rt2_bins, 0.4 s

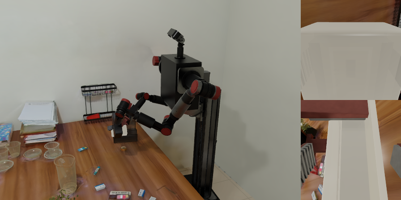R 436 -14 215, 70 49 -51, -1 -72 -70, 65. L 473 2 203, 1 -71 -70, -1 -70 71, 61. Base. Head -6 51. Camera 654 1543 978, -24 -91 -34, -97 26 0

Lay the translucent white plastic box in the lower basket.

0 134 133 124 128 128 128 204 128 128 128 128 128 128 182 128 128 128 128 128
